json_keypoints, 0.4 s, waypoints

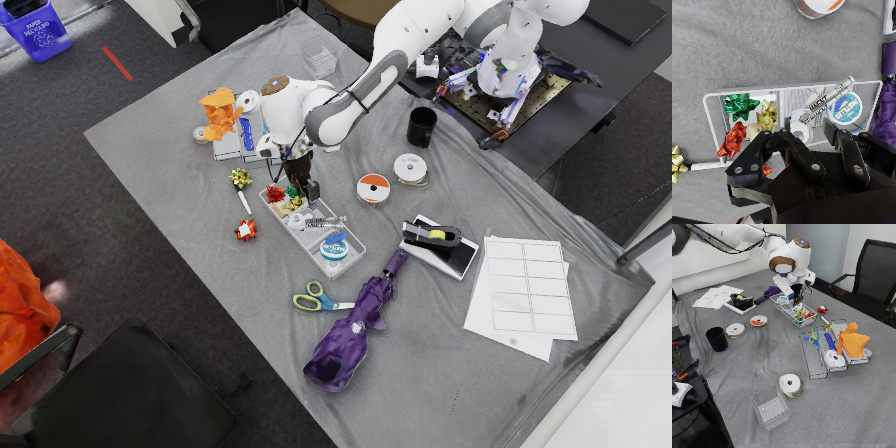R 771 -68 105, 8 32 -95, 7 94 32, 52. Camera 1107 418 1129, -30 -33 -89, -74 67 0
{"arm": {"points": [760.8, -105.8, 218.8, 768.1, -101.9, 93.8, 773.1, -34.0, 116.9]}}

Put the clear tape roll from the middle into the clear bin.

{"arm": {"points": [764.3, -86.0, 173.7, 773.7, -84.4, 48.8, 779.0, -15.8, 71.0]}}
